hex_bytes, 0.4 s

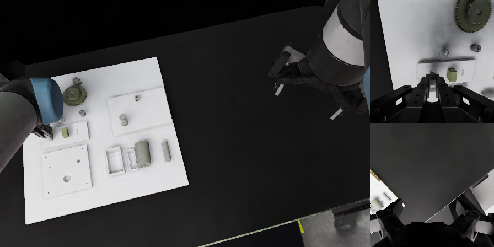R 198 453 245, -1 100 1, 89 2 -45, 85. L -343 709 301, 24 97 -10, 94 -21 26, 9. Camera 760, 0 91 41, 100 0 0

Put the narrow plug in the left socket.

8008008008008008000018107EE823800800800FFB
